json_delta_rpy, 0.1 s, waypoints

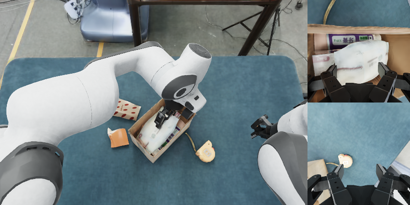R 388 -327 283, 0 0 -100, -82 -57 0, 63. L 503 -49 121, -31 23 -92, -70 60 39, 75. Camera 249 -23 888, 39 3 -92, 6 -100 -1

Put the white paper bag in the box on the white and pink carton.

{"right": {"position": {"x": 0.1, "y": -0.2, "z": 0.0}, "rotation": {"roll": -0.2, "pitch": -0.2, "yaw": 0.5}}, "left": {"position": {"x": -1.2, "y": 4.9, "z": -4.2}, "rotation": {"roll": -0.7, "pitch": -2.7, "yaw": 0.0}, "grip": 0.89}}
